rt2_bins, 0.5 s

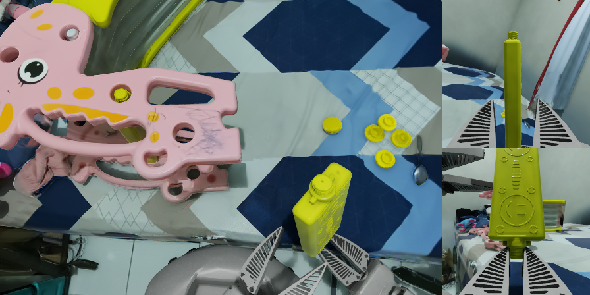R 389 -197 123, 62 78 1, 78 -62 0, 24. L 369 -105 286, 78 -62 0, -58 -73 36, 78. Camera 396 16 791, 29 5 -96, 7 -100 -3

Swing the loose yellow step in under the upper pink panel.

0 128 128 128 128 128 128 255 145 115 127 128 128 128 86
